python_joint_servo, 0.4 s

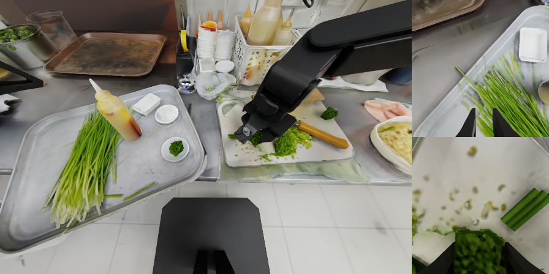R joints -96 34 110 -116 -68 46 62, 408 -110 26, -4 4 -100, 75 66 0, 43. L joints 114 -98 -106 119 91 -4 -57, 457 395 163, 60 -27 -75, -43 -90 -1, 15. Torso joints 120. Base. Camera 218 27 340, 50 0 -86, 0 -100 0
right.servo_j([-1.678, 0.588, 1.925, -2.024, -1.191, 0.808, 1.074])
right.gripper.move(0.043)
left.servo_j([1.993, -1.718, -1.854, 2.076, 1.582, -0.074, -0.997])
left.gripper.move(0.015)
torso.move(0.120)
base.move(0.000, 0.000, 0.000)

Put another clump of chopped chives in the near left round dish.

right.gripper.move(0.037)
left.gripper.move(0.016)
